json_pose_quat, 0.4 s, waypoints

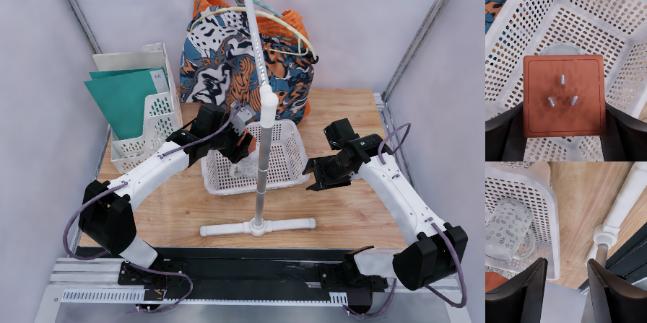R 236 -166 185, 21 17 -96, -95 -18 -24, 40. L 348 40 193, 49 -63 -60, -78 -62 1, 61. Camera -168 22 956, 52 1 -86, 1 -100 -1
{"right": {"position": [0.236, -0.166, 0.185], "rotation": [0.134, -0.769, 0.624, -0.028], "gripper": 0.040}, "left": {"position": [0.348, 0.040, 0.193], "rotation": [0.199, 0.806, -0.385, 0.402], "gripper": 0.061}}

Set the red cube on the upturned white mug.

{"right": {"position": [0.236, -0.166, 0.184], "rotation": [0.135, -0.764, 0.630, -0.029]}, "left": {"position": [0.373, 0.017, 0.161], "rotation": [0.193, 0.812, -0.379, 0.400], "gripper": 0.020}}
